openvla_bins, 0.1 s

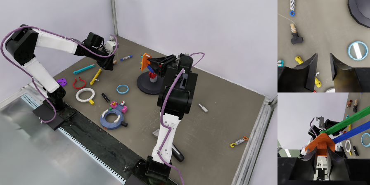R 61 -151 891, -62 -57 54, 1 68 73, 21. L -166 -152 1077, 57 14 81, 59 61 -52, 31. Camera 776, -1 -68 -73

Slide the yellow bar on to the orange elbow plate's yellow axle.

128 128 128 128 128 128 2 121 129 131 122 118 120 91
